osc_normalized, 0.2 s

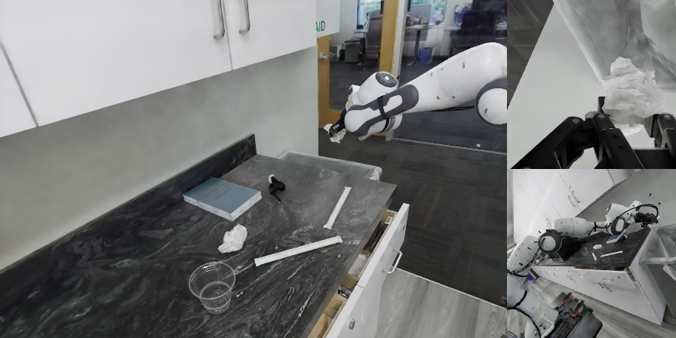R 848 -411 107, 64 -31 -70, 26 95 -19, 36. Camera 306 659 562, 62 -65 -45, -75 -65 -11

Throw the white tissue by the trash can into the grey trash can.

[0.000, 0.000, 0.000, 0.001, 0.002, 0.005, -0.76]
